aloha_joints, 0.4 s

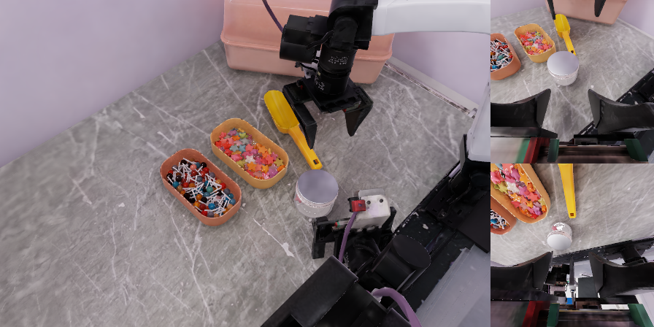R joints 32 103 92 -79 -1 54, 245 -114 146, 0 2 -100, -36 -93 -2, 85. L joints -90 91 22 44 -53 -21, 128 -21 68, 80 -55 -25, -56 -83 2, 85. Camera -4 345 742, 42 -40 -81, -68 -73 0
[-1.564, 1.587, 0.390, 0.769, -0.919, -0.371, 1.00, 0.563, 1.789, 1.598, -1.377, -0.010, 0.938, 1.00]

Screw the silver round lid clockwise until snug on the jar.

[-1.594, 1.526, 0.397, 0.586, -0.973, -0.452, 1.00, 0.563, 1.794, 1.596, -1.375, -0.007, 0.937, 1.00]
